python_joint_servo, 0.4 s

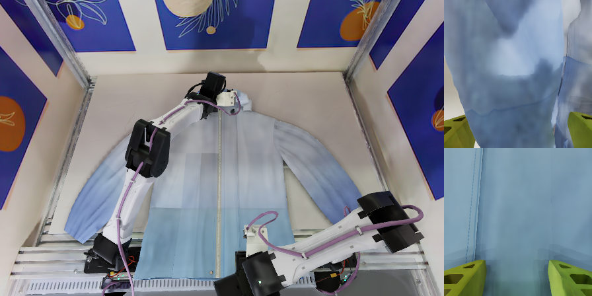R joints 109 84 56 -68 19 111, -16 -88 78, 34 0 -94, 0 -100 0, 45. L joints -30 146 124 -20 -22 71, 603 31 66, 78 -1 -63, -63 1 -78, 67. Camera -116 -7 857, 51 0 -86, -2 -100 -1
right.servo_j([1.906, 1.474, 0.970, -1.187, 0.336, 1.935])
right.gripper.move(0.045)
left.servo_j([-0.527, 2.551, 2.157, -0.349, -0.386, 1.244])
left.gripper.move(0.067)

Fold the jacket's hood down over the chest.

right.servo_j([1.906, 1.472, 0.962, -1.188, 0.341, 1.936])
right.gripper.move(0.034)
left.servo_j([-0.572, 2.363, 1.875, -0.298, -0.405, 1.211])
left.gripper.move(0.055)
